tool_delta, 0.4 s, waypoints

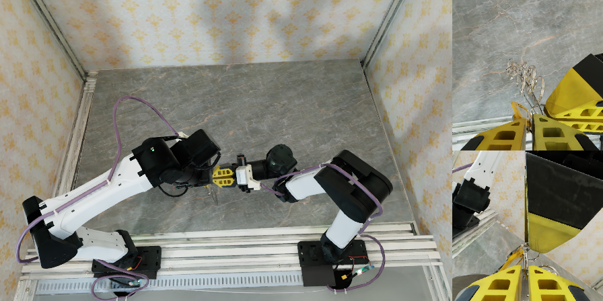R -46 779 343, -98 -7 -19, -12 -59 80, 3. L -78 756 337, 22 92 31, 97 -24 1, 3. Camera 975, -2 88 48, 100 2 0

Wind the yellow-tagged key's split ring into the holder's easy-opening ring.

R498503498496497500497 L508503500499518505497
